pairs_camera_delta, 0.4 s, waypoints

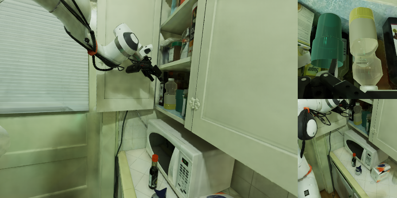R 53 -113 716, 57 67 47, -53 -14 84, 88. Camera 525, 7 -99 -12

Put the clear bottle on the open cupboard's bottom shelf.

done
